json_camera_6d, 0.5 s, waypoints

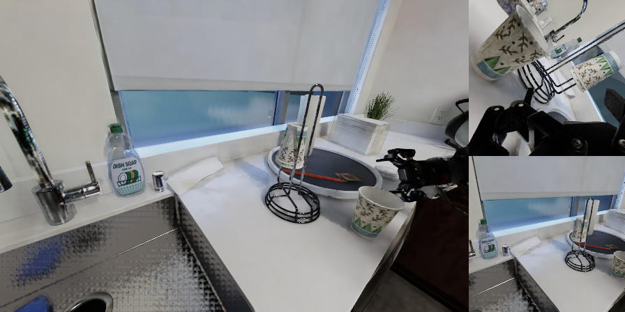R 421 58 488, -100 7 -4, -8 -98 16, 84. Camera 352, 5 -91 -41
{"arm": {"position": [0.421, 0.058, 0.488], "rotation": [0.025, -0.163, -0.986, -0.078, -0.984, 0.160], "gripper": 0.084}}

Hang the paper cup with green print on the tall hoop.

{"arm": {"position": [0.432, 0.106, 0.449], "rotation": [-0.139, -0.739, -0.659, -0.158, -0.640, 0.752], "gripper": 0.084}}
